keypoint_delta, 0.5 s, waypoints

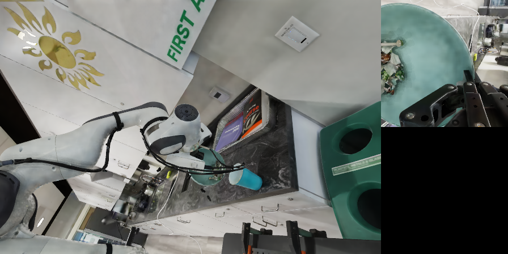R -443 226 661, -77 42 48, -37 -91 20, 3. Camera 737, -39 21 90, 47 88 0

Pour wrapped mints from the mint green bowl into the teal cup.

R536531480485462509494468505
